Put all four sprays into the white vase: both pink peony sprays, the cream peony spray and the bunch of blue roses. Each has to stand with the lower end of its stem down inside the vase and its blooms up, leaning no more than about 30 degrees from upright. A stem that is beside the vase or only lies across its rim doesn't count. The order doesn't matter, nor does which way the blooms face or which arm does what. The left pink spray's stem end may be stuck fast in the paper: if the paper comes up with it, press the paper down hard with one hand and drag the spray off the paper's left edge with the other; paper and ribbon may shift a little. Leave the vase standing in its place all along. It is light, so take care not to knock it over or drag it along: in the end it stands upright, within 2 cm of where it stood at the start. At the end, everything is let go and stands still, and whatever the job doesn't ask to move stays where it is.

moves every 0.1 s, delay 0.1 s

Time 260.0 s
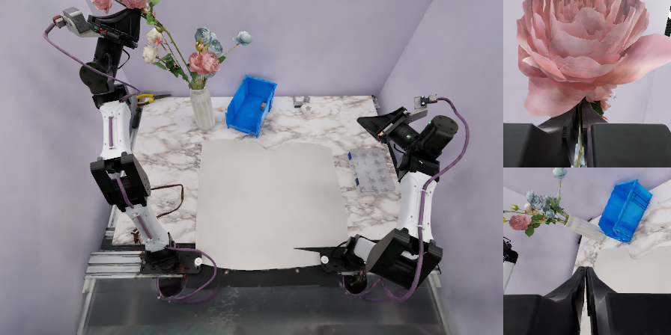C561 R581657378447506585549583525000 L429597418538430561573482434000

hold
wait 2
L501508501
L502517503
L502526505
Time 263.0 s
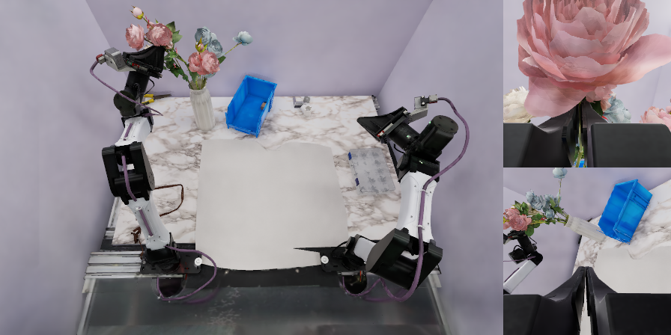C561 R581657378447506585549583525000 L434629427538433563574481435000

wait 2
L503508503499501501500
L506516506498500502500
L509524510497500503500
L511529511497500504500
L512528511497500504500
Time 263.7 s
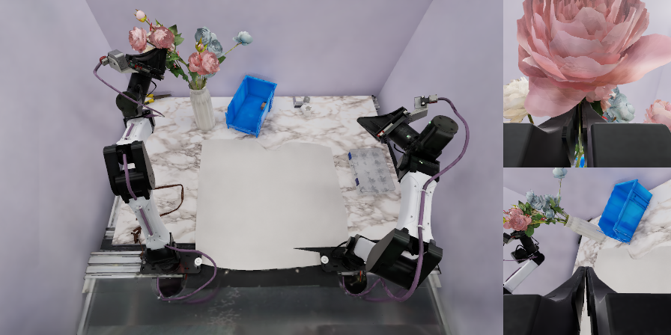C561 R581657378447506585549583525000 L435634429539435565574480436000

L511526509497500504500
L511523507498500505500
L511520505499500505500
L511520505499500505500
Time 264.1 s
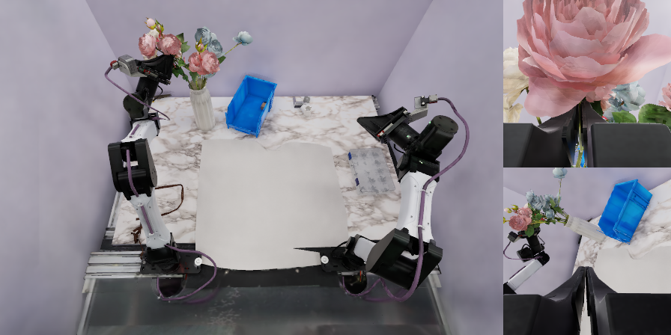C561 R581657378447506585549583525000 L438642432540438568575479437000

L511520505498501505500
L511519504498501505500
L511518504499501505500
L511518504498501505500
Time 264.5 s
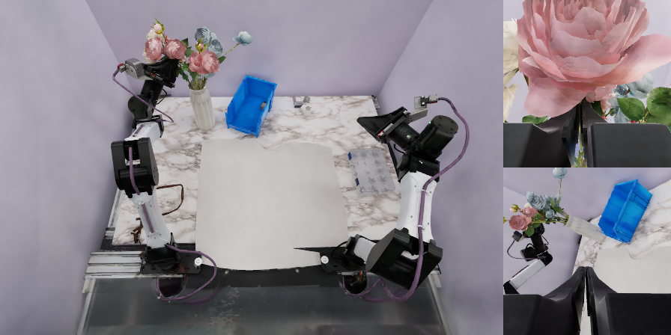C561 R581657378447506585549583525000 L440647434541441570576480438000

L512519504498501505500
L511519504498501505500
L511519504498501504500
L509514502498501504500
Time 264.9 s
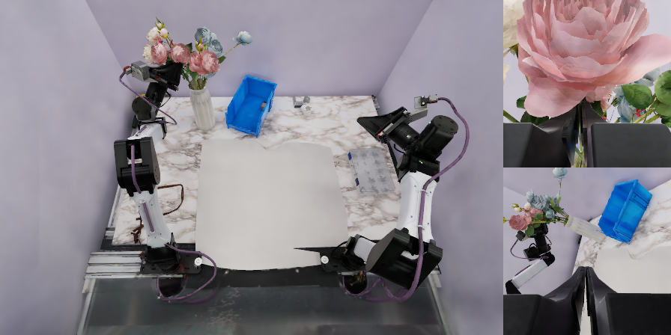C561 R581657378447506585549583525000 L442652436542443571577480439000

L507509500499501503500
L505504499
L504501499
L504501498
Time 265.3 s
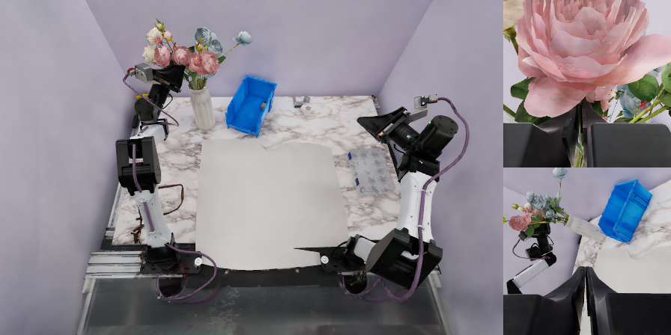C561 R581657378447506585549583525000 L442654436542444572577481440000

L504501498
L504501498
L504500499
L503500499
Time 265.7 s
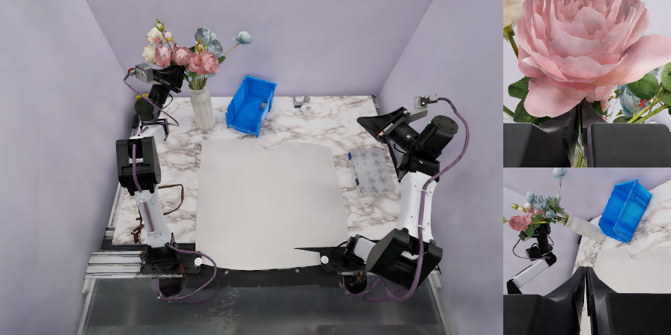C561 R581657378447506585549583525000 L443655436543445571577481439000

hold
hold
hold
L500499499500501500528
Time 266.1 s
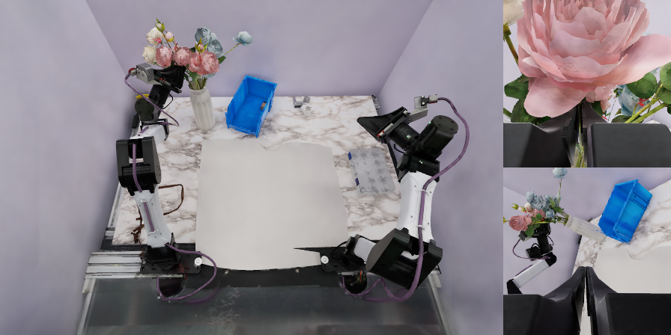C561 R581657378447506585549583525000 L443655436544445571577482439000

L500499499500501500528
L500499500500501500524
hold
L499498500
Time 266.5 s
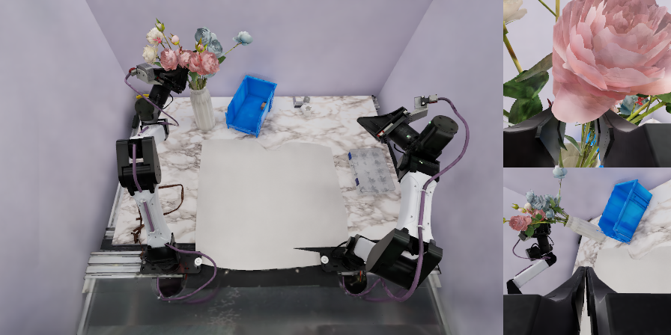C561 R581657378447506585549583525000 L444655436545445571577482438028

L499498500
L499498500
L499498500
L499498500
L495501494499500500500
L490504487497500501500
L487507481496500502500
L484504475496500503500
L482493470499499504500
